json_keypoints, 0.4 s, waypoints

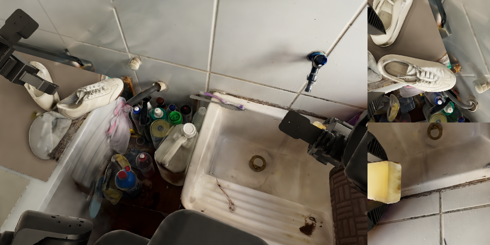R 460 -234 174, 57 -13 -81, 78 -22 59, 56. L 378 548 187, 34 -3 -94, -34 -94 -9, 84. Camera 106 32 751, 43 15 -89, 32 -95 0
{"right": {"points": [390.8, -217.8, 270.5, 429.9, -225.5, 151.1, 489.3, -242.2, 196.0]}, "left": {"points": [337.1, 551.7, 300.1, 360.6, 499.3, 182.7, 395.4, 596.4, 192.1]}}

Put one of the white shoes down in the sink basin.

{"right": {"points": [386.7, -215.6, 306.9, 459.3, -230.6, 210.9, 482.1, -240.4, 236.2]}, "left": {"points": [361.1, 547.9, 280.5, 373.7, 484.8, 165.3, 423.4, 582.5, 169.5]}}
